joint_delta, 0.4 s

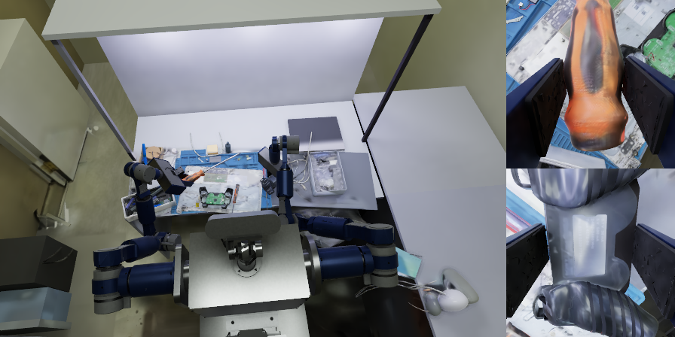R joints -60 127 100 -86 -43 108 45, 458 -147 65, 5 -6 -100, -79 -61 -1, 56. L joints -113 -101 100 -119 -19 120 34, 459 232 117, 27 -45 -85, -86 -52 0, 38. Camera -172 -12 1258, 50 -3 -86, -9 -100 -1

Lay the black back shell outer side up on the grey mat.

R447512514415469509604459 L400544487737394416648467
